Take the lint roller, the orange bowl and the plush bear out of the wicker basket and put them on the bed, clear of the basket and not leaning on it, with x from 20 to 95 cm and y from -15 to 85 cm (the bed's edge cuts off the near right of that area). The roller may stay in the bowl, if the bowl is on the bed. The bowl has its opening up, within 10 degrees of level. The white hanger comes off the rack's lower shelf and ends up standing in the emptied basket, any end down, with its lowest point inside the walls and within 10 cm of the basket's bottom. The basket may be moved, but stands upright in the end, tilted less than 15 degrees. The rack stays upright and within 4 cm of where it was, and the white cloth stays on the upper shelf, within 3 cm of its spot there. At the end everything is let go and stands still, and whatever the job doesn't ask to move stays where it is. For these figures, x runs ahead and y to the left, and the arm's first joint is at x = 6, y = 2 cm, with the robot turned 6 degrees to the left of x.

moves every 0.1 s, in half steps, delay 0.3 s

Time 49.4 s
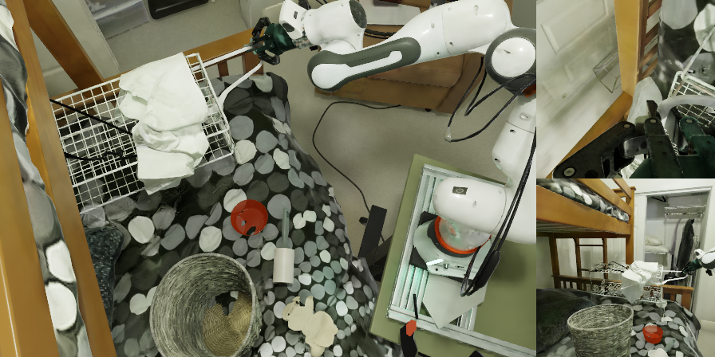C569 R489739442422559522526562426012e629667375

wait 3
R506500502
R510498503500498503490
R513500503
R513502503
R513500503
R512498502
R515502504
R515502504
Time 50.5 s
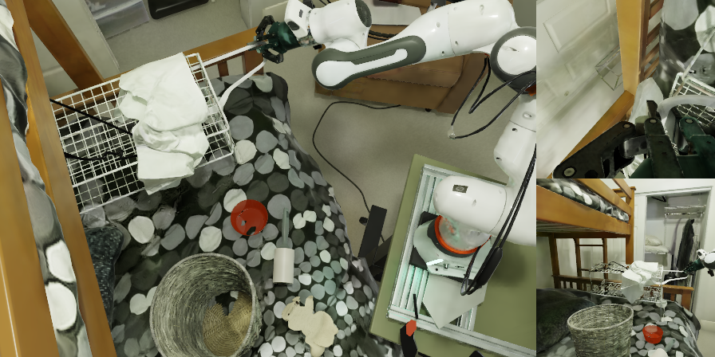C569 R492738443421557522525563426012e633668376

R515500504
R515500504
R513502503
R513502503
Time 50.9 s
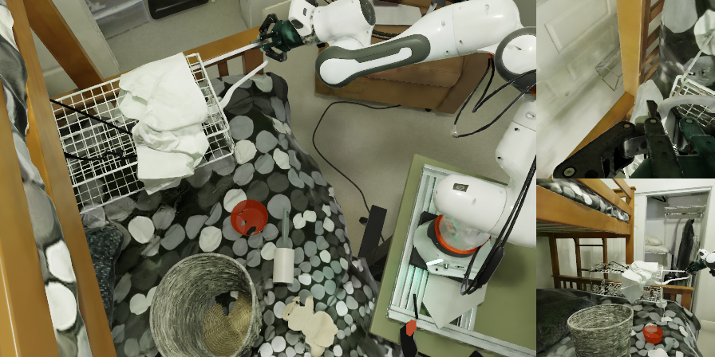C569 R494738444421557522525563426012e635669376

R513502503
R515502504
R513502503
R513502503
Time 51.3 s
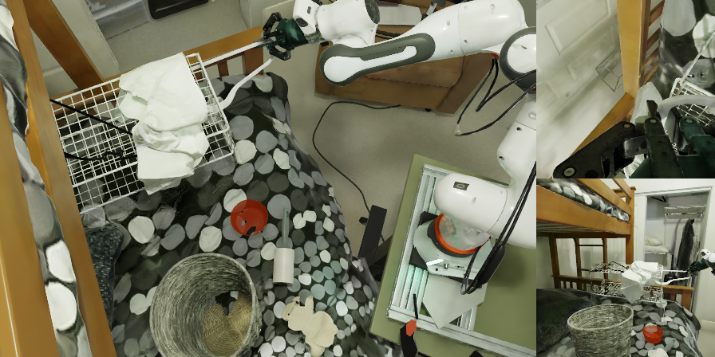C569 R497738446421557522525563426012e638669376

R515500504
R509500502
hold
R498502496
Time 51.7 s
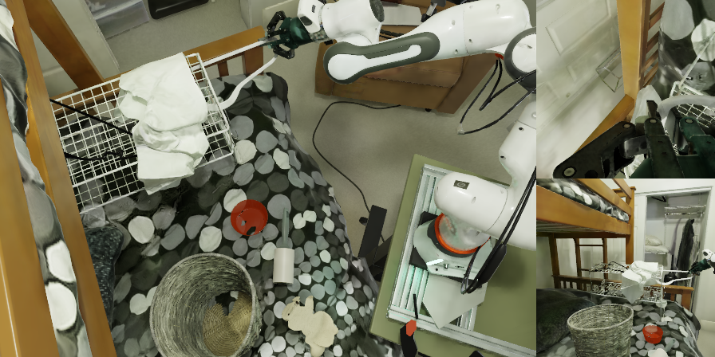C569 R500738447421557522525563426012e640670376

hold
hold
hold
R524508494495502496490
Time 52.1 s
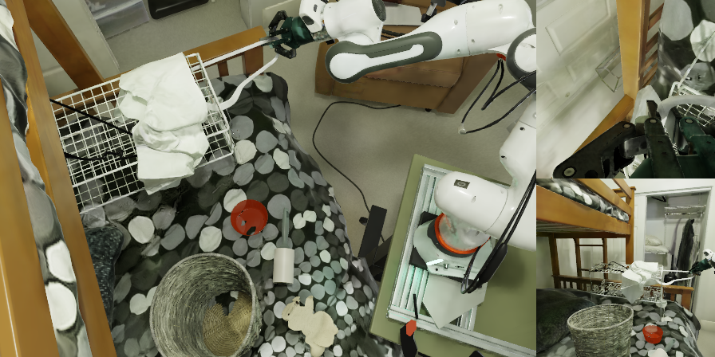C569 R500738447421557522525563426012e641670376

R547514487491504492490
R585512477483508486490
R602506468479512482490
R619494461475514477490
R623486456472516474490
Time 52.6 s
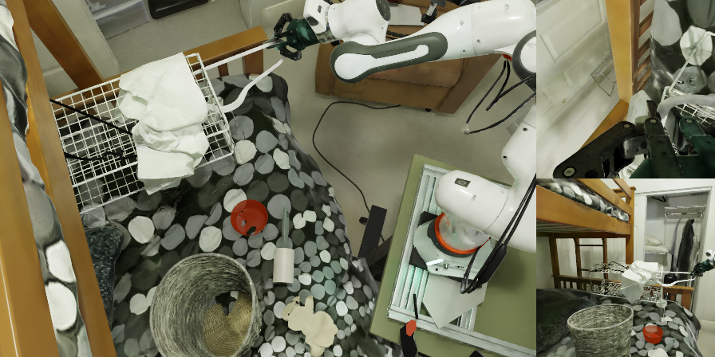C569 R504740446423560521525560424012e643669375

R625470453468516473490
R620460450467518475490
R612446445465518473490
R607442441463520472490
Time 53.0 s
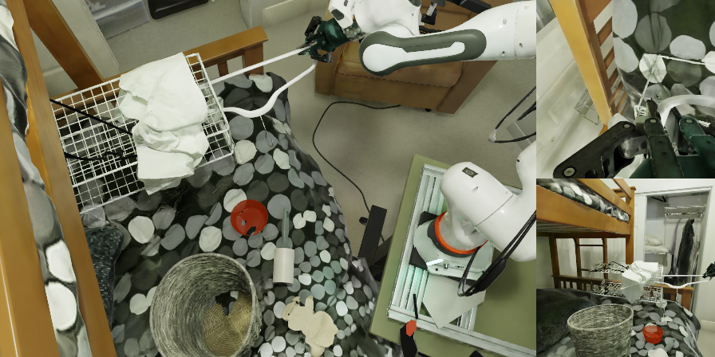C569 R531739439437576515524538410012e655657358

R594434435462520471490
R586430431461520472490
R570428423461520472490
R558424418461520472490
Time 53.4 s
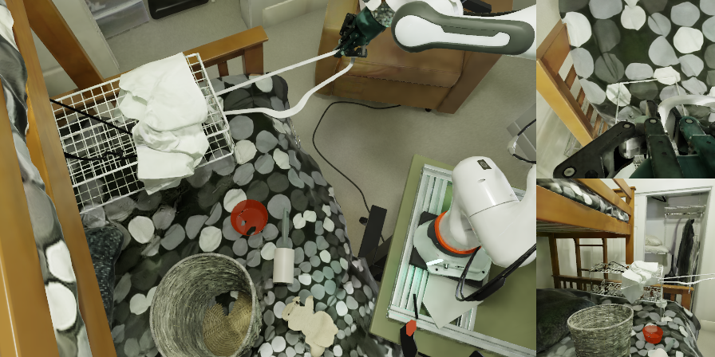C569 R554729428455589502514509401012e662649340

R539422407459520474490
R529422399459520474490
R515424392461518475490
R504426389462516476490
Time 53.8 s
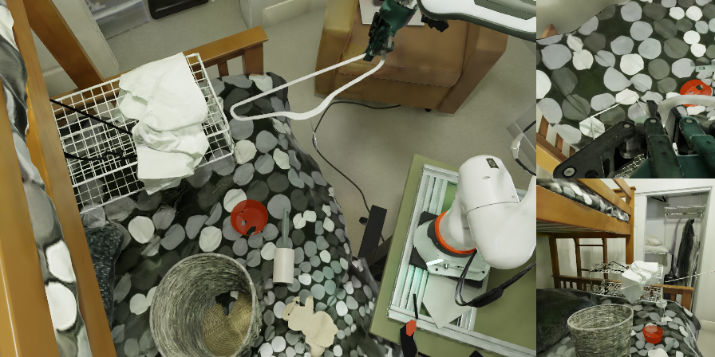C569 R568716414471594484499483402012e662646332

R487430385464516480490
R481434385467516483490
R473438383469516484490
R470440383472516484490
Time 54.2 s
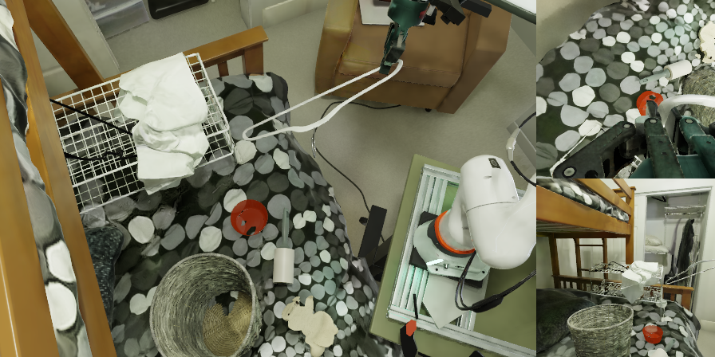C569 R571698389485589457478455414012e658644328

R463446383473514485490
R460450380473514485490
R455456379473514485490
R451458381475514487490
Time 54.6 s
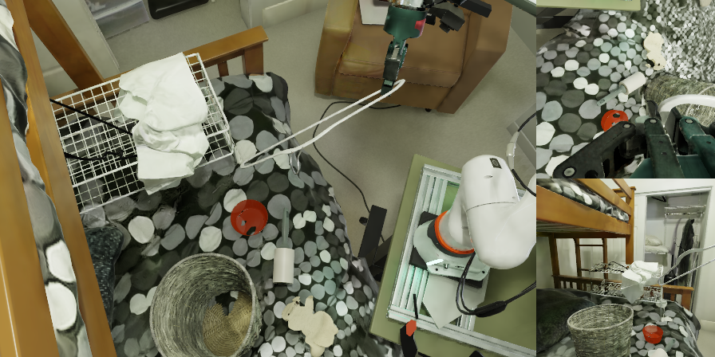C569 R567687368490581442463443427012e657642326

R445464381477514486490
R441470383477514486490
R433484384479514485490
R428494387480514483490
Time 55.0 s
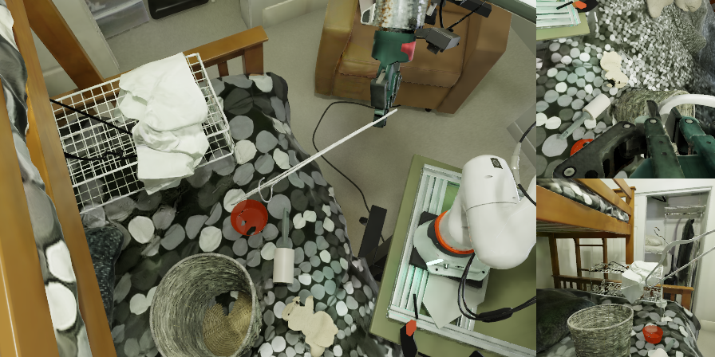C569 R557677341492569428447436444012e657642323

R420512394484512482490e467486483
R416522398487512481490e456484484
R413544411491510482490
R415556418493510484490
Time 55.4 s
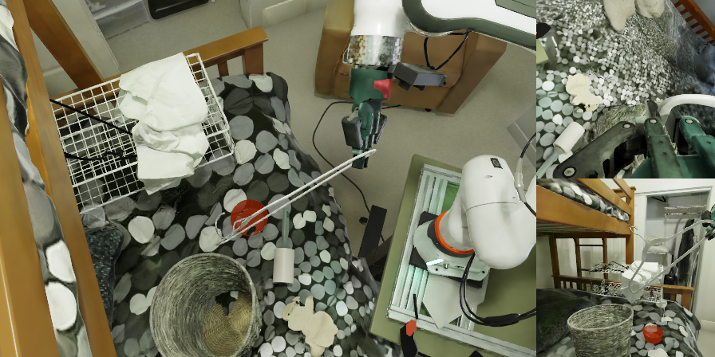C569 R545674320492560420436436458012e655641321

R417570428494508482490
R417576431497508482490
R424586439500506482490
R427590441500506482490
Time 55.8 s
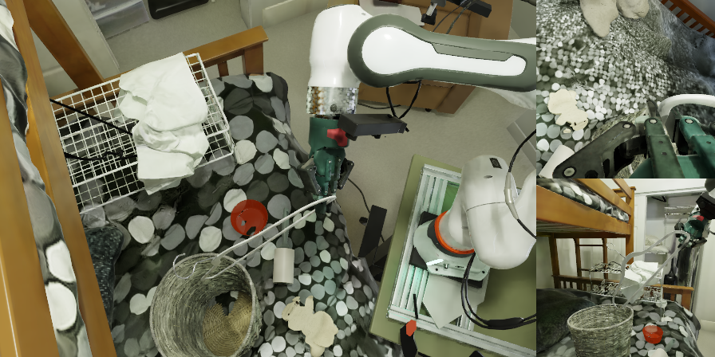C569 R526684299495556417423445468012e643638319

R431596448500506482490
R432598451499506483490
R442596454499506486490
R448592459500506487490
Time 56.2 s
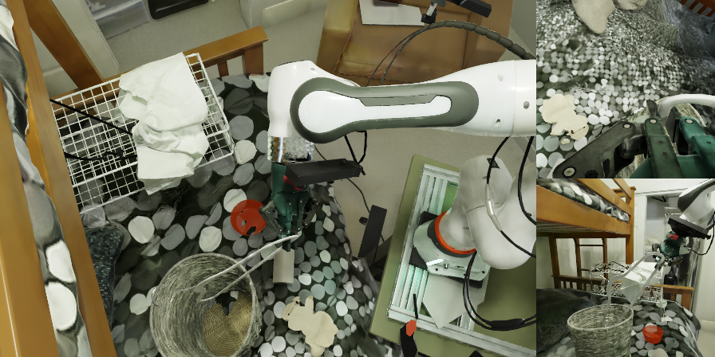C569 R513701288499557418415456471012e628636318

R462574471499504492490
R470558477500502494490
R479540485
R483532486500502497490
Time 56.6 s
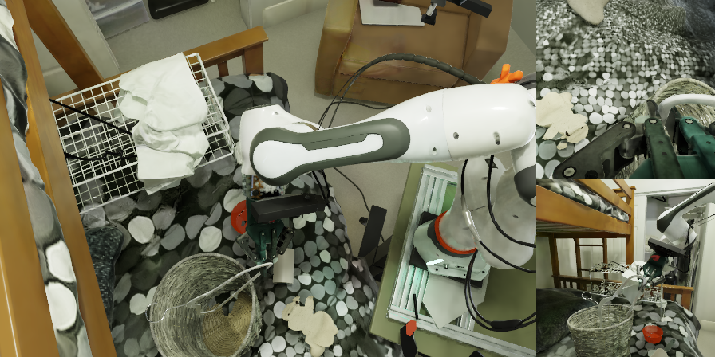C569 R501722279502557418409467474012e610638316

R492516491
R495504496
R498496499
R498496499
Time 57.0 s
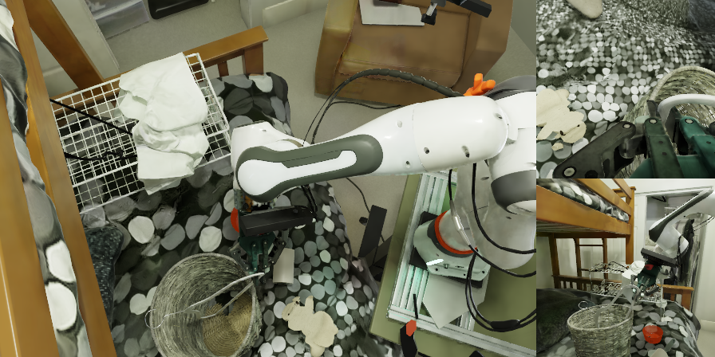C569 R497733275504557418407471475012e601640314

hold
hold
hold
R498506499
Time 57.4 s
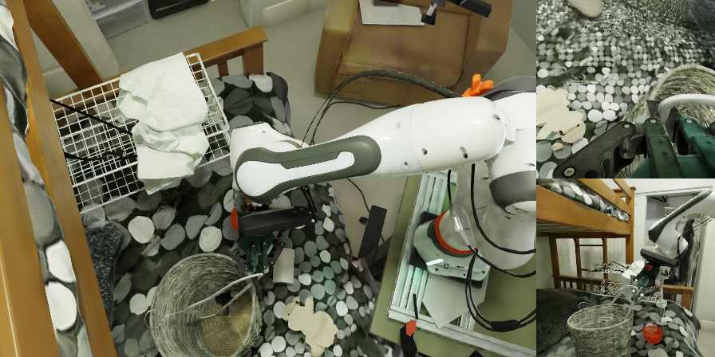C569 R496733275504557418407471476012e601640314

R498512499
R496516499
R496514499
R496516499
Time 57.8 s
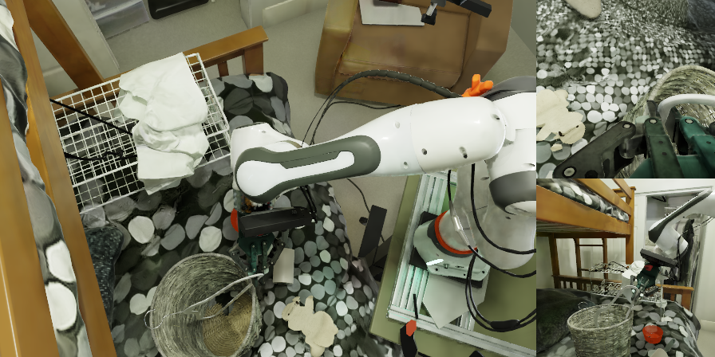C569 R496733275504557418407471476012e601640314

R496520499
R500500500
R500500500500500500490
hold
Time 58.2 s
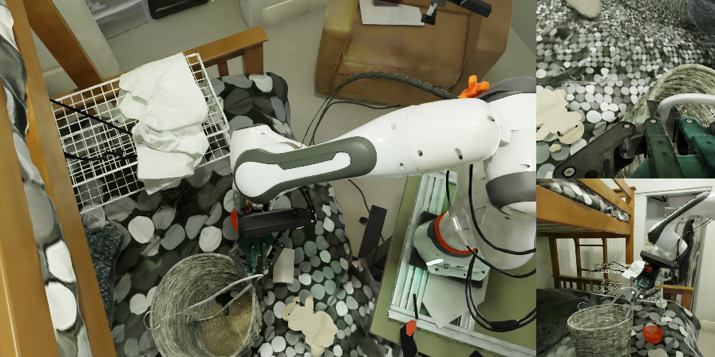C569 R496735275503556417408470476012e600641314

hold
hold
R500502500500500500524
R500502500500500500524
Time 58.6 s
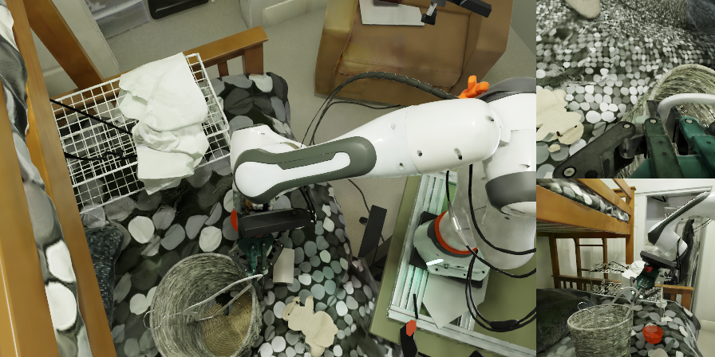C569 R496735275503556417408470476012e599641314

R500502500500500500524
R500500500500500500515
R497486519500500500506
R498472537
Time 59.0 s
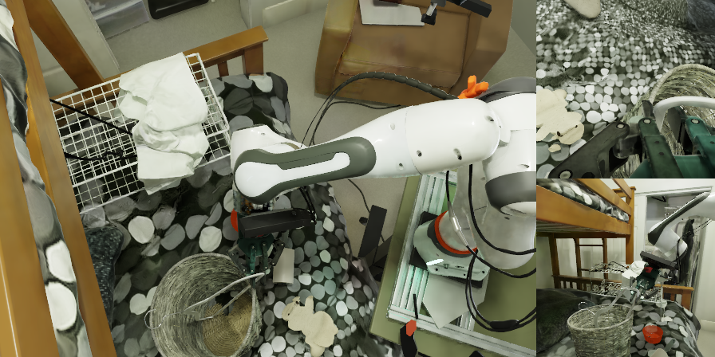C569 R496735275503556417408470476025e599641314

R500446565
R502432575
R501424574
R500426565
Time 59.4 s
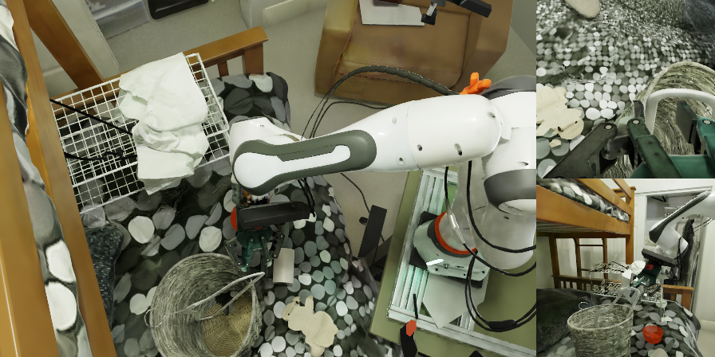C569 R495731280503556417408470476036e600641315

R500442547
R500454537
R501480517
R502494507
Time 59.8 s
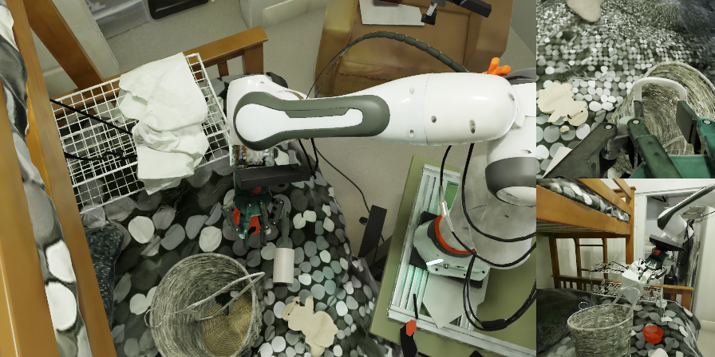C569 R495716294503556417408470477036e602640318

R501504498
hold
hold
hold
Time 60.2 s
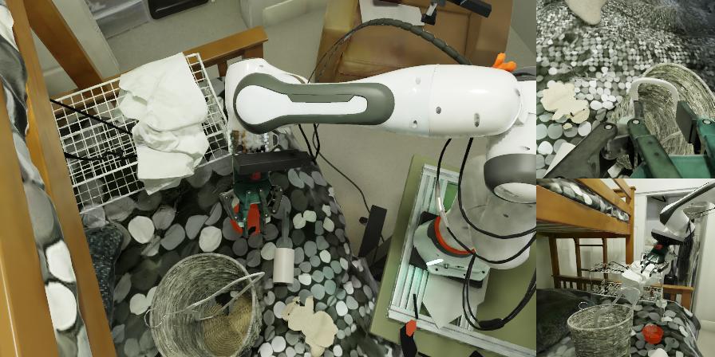C569 R495712298503556417408470476036e603640319

hold
hold
hold
hold
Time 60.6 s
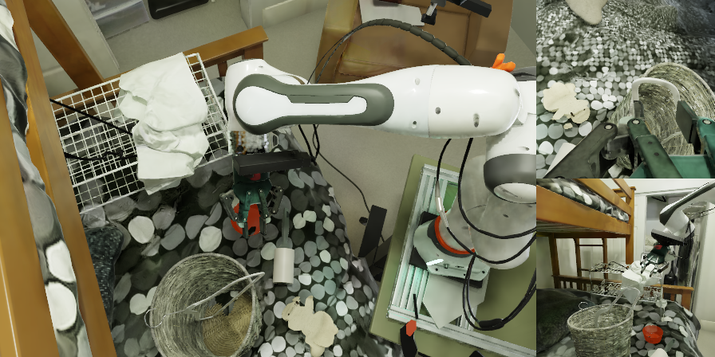C569 R495712298503556417408470476036e603640319

hold
hold
hold
hold
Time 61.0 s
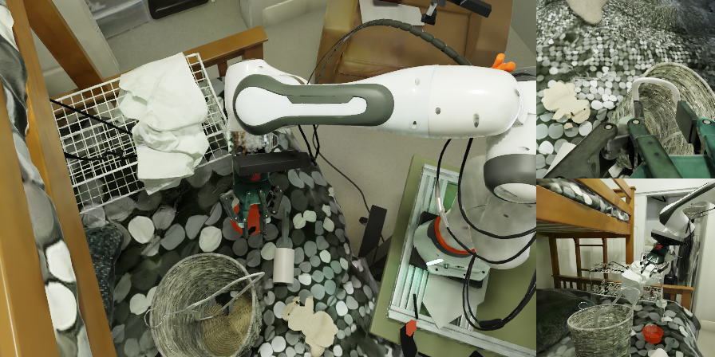C569 R495712298503556417408470476036e602640319

hold
hold
hold
